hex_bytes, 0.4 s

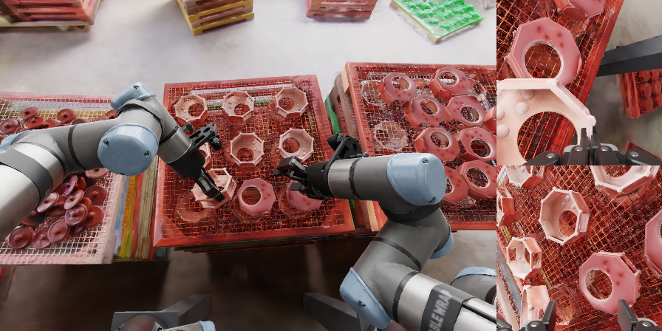R 98 568 205, -50 82 28, 71 58 -41, 61. L -73 602 169, 47 79 -39, 40 -59 -70, 5. Camera 762, 1 92 39, 100 -1 0

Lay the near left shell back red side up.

8696DE7AAC3D8028033D6B129595811FD9BD687FFE
